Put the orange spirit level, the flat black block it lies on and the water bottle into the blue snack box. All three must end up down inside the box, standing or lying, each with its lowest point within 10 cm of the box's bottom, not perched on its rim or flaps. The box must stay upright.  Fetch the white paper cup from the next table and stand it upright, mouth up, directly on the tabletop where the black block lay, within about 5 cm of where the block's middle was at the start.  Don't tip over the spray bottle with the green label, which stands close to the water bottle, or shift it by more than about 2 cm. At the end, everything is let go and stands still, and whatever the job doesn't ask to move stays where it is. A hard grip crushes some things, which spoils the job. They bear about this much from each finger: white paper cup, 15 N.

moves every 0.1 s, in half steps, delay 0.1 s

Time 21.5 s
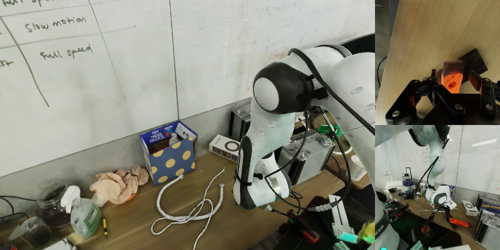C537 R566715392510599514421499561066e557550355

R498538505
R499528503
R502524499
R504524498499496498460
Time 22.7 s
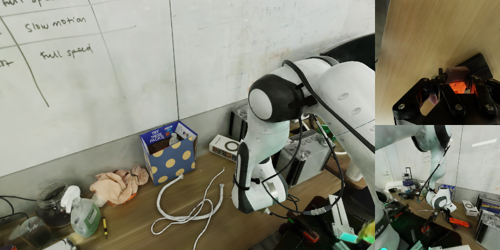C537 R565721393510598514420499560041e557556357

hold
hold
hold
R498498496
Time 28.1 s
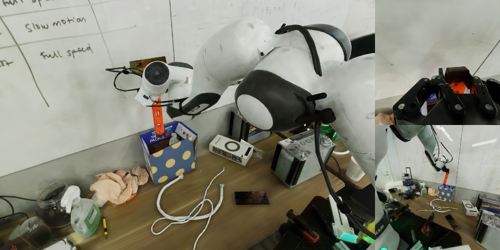C537 R456613464480559578597500526041e541539334

R475504517505488502490
R479506512504488503490
R483508511504490503490
R488510508502492504490
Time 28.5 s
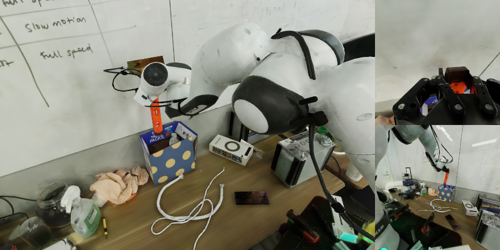C537 R454613466477557579596499528041e541542336

R492508506501494502490
R495504503
R496500500
R496498497
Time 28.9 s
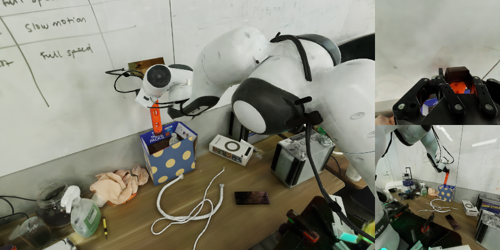C537 R453614467474556578595499531041e541544338

R498498496
hold
R503500496
R504500498
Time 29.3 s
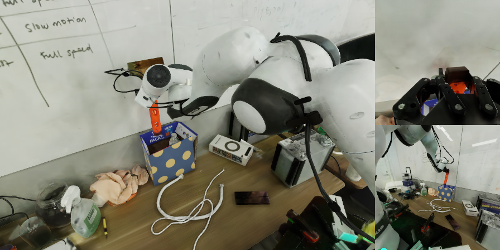C537 R452614467474556578595500532041e541544338

R504500498
R504500498
R504500498
R504500498
R504500498
R504500498
R504500498
R504500498
R504500498
R504500498
R504514498
R502528499
R503566501
R499598503
R495630503
R488648503
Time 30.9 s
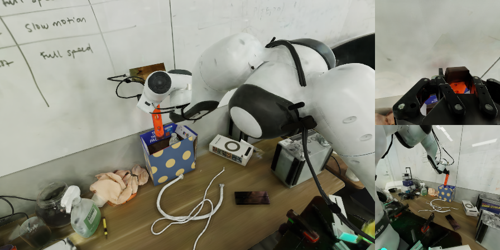C537 R454623467476558578595498531041e539548338

R484652503503498505490
R481652502505498506490
R480650496505496506490
R480648490505496506490
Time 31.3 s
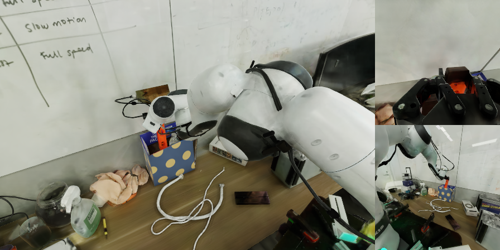C537 R457646466478559578596498529041e534560339

R479636488505496506490
R477624489505494506490
R475598494505494506490
R472580498503494507490
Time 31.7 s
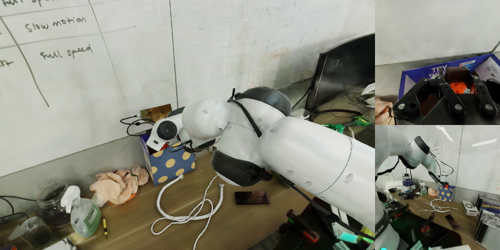C537 R458667463478558578596497529041e530575338

R472556502503494507490
R473538504502494508490
R476522505502496508490
R481512507502498508490
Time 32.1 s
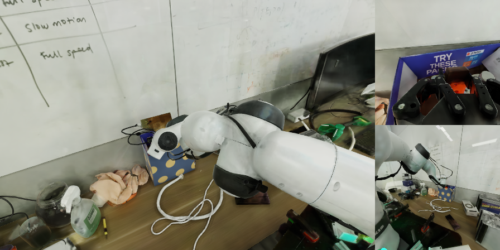C537 R457675463477558579595496530041e530583338

R483506506500498509514
R485506505500498509513
R487508504500498509513
R487510504499498507507
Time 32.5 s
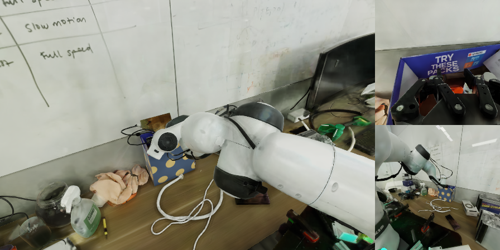C537 R456675463477557579595497531051e530585339

R489514501499498507500
R493512499
R496508500
hold
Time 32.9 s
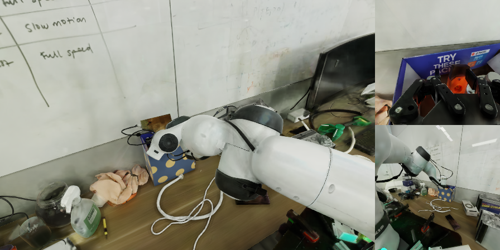C537 R455676463474556579595499531054e531587339

hold
R501494502
R503496501
hold
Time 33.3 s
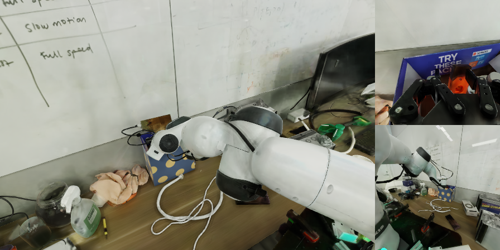C537 R454676464474556579595500532054e531588340

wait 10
R505488491
R506478484
R512450465
R518426449
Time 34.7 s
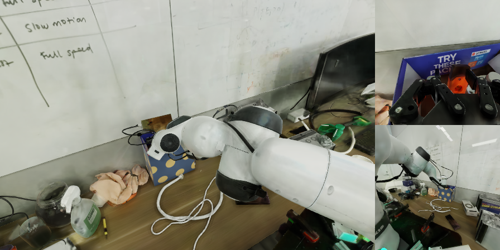C537 R455676463473556578595501532054e530586338

R536406432496510495500
R555398417491518495500
R585400401479530494500
R612406388471540492500
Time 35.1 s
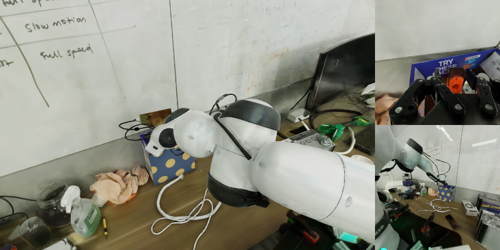C537 R457663457475556579596502529054e525574329

R628418375464548491500
R632422360459548489500
R634448359463556492534
R639472370466564494534
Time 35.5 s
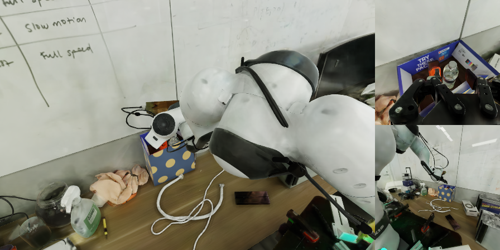C537 R473651446496565576600503503056e529548322

R646520389475576494531
R650556407484584494522
R650580420492592493513
R644590430497598495500
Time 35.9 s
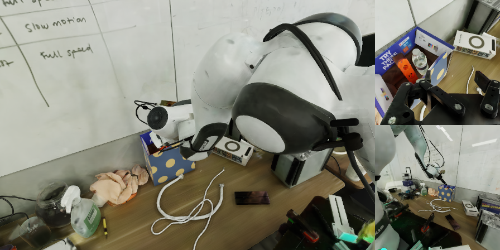C537 R498655430528574561591500458088e535535319

R638592440500598496500
R630594448502598495500
R620598450504592494500
R610602451504586494500
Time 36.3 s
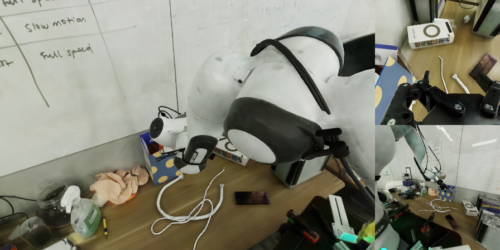C537 R518667421553574542564499423088e532539320

R601608447504580494500
R595610438502574495500
R587608436502568495500
R580602436502564495500
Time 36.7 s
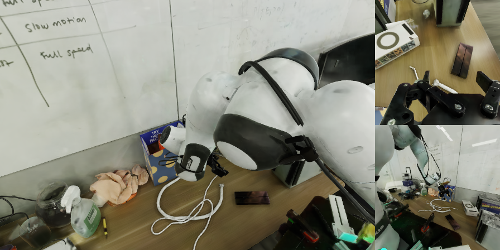C537 R536683411567572518527499404088e530549325

R560580451501552497500
R542560462501540497500
R517532481499524498500
R499514489498514496500
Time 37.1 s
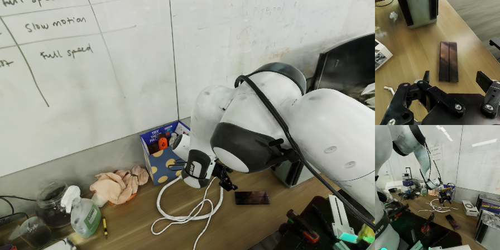C537 R547696403570572502503501400088e529556330

R489502496498508496500
R486498498496506497500
R488500499496504497500
R490500498
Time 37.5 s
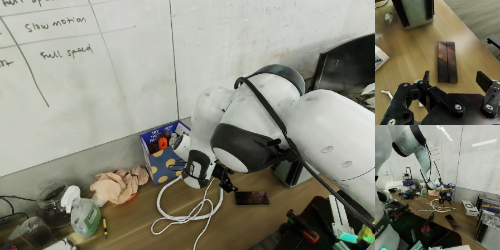C537 R547697403570571500500501400088e529557331

R493502499
R496502500
hold
hold
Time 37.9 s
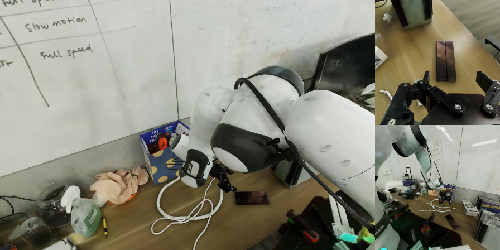C537 R546697402571571499498500400088e529558332

hold
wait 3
R504514500
R508528498
R520562499
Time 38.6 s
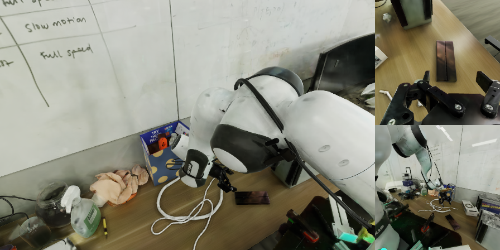C537 R547697402571570498498499400088e529559333

R529592499
R533614504
R533626508
R525616510
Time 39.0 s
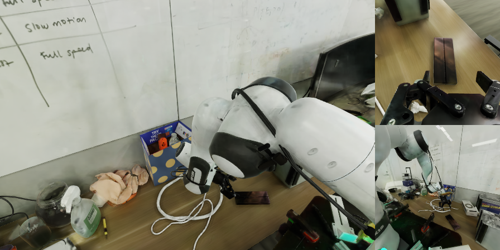C537 R551708401572570497497498400088e529566335

R518602514
R507576514504498505500
R501554515504498505500
R495532513504498505500
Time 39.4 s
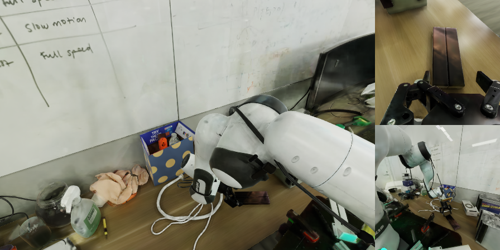C537 R555722400572570497497498400088e530577338

R493518512
R495510512
R494506510
R497506508
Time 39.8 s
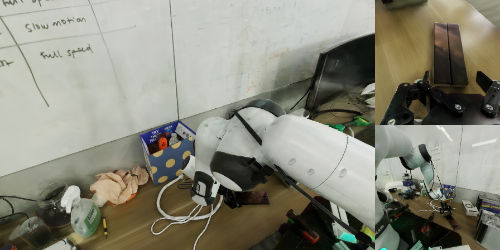C537 R555724401572570497498498400088e530579339

R497506508
R499506507
R500504504
hold
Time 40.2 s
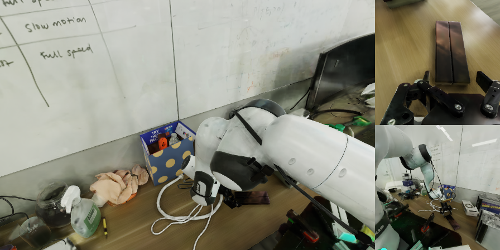C537 R554725402571571498498499400088e530580339

hold
hold
hold
hold
R502498499502500499460
